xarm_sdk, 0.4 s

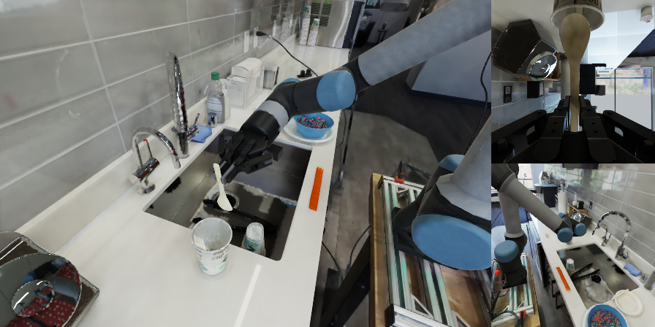R 465 239 240, 16 95 -26, -99 17 0, 10. Camera 306 551 532, 28 -74 -61, -92 -39 5
arm.set_servo_cartesian([464.7, 238.6, 240.4, -179.6, 74.9, -99.4])
arm.set_gripper_position(100)

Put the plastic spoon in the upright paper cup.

arm.set_servo_cartesian([468.7, 278.4, 172.4, -180.9, 75.1, -100.6])
arm.set_gripper_position(5)
